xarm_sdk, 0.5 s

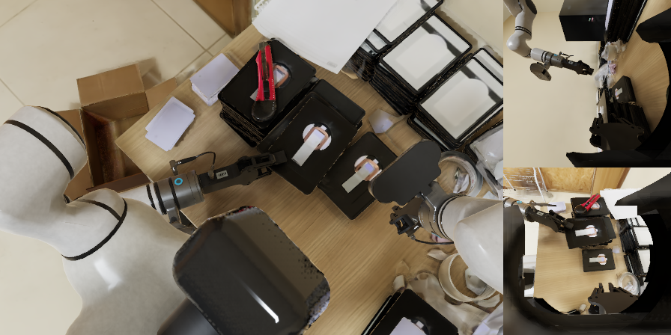R 361 -53 161, 18 25 -95, 98 -8 16, 18. L 275 148 127, 90 -43 -1, -1 0 -100, 27. Camera 40 -37 1011, 21 22 -95, 73 -69 0
right.set_servo_cartesian([360.9, -52.8, 161.1, 170.2, -15.3, 87.9])
right.set_gripper_position(252)
left.set_servo_cartesian([275.2, 147.7, 127.2, -90.5, -0.2, -115.2])
left.set_gripper_position(368)

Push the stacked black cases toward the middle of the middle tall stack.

right.set_servo_cartesian([362.3, 19.9, 148.1, 167.1, -7.4, 90.6])
right.set_gripper_position(0)
left.set_servo_cartesian([253.0, 158.4, 126.5, -90.7, -0.1, -115.2])
left.set_gripper_position(379)
